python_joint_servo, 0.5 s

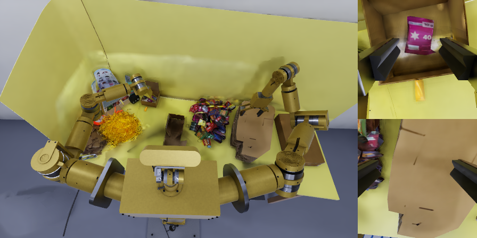R joints -34 37 75 -96 67 134 35, 442 -451 165, 4 3 -100, 1 -100 -3, 91. L joints 4 78 9 -54 -78 69 -40, 636 193 29, 30 -6 -95, -35 -94 -5, 55. Camera -174 -20 1198, 49 0 -87, 2 -100 1
right.servo_j([-0.588, 0.651, 1.311, -1.682, 1.163, 2.340, 0.607])
right.gripper.move(0.091)
left.servo_j([0.069, 1.361, 0.161, -0.941, -1.370, 1.196, -0.706])
left.gripper.move(0.055)

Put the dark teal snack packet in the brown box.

left.servo_j([0.033, 1.359, 0.150, -0.956, -1.383, 1.238, -0.701])
left.gripper.move(0.060)
